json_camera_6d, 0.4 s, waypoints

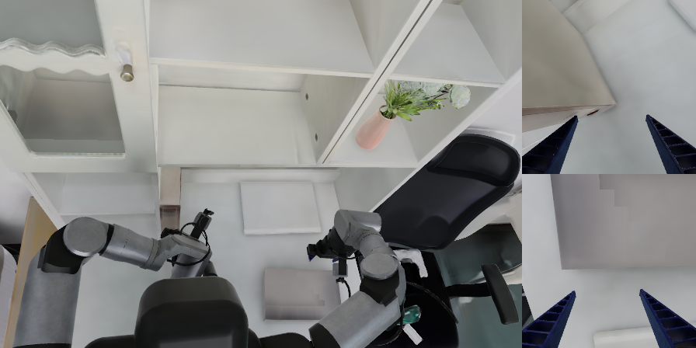R 213 301 1277, -20 63 75, -98 -8 -19, 85. L -237 200 1146, -22 -12 97, 82 51 25, 89. Camera 1257, 21 -49 -84
{"right": {"position": [0.213, 0.301, 1.277], "rotation": [0.055, 0.772, -0.633, -0.979, -0.084, -0.187], "gripper": 0.085}, "left": {"position": [-0.237, 0.200, 1.146], "rotation": [0.528, -0.849, 0.009, 0.822, 0.513, 0.249], "gripper": 0.089}}

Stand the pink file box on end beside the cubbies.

{"right": {"position": [0.214, 0.300, 1.277], "rotation": [0.055, 0.772, -0.633, -0.979, -0.084, -0.188], "gripper": 0.084}, "left": {"position": [-0.237, 0.194, 1.149], "rotation": [0.524, -0.852, 0.009, 0.824, 0.509, 0.248], "gripper": 0.089}}
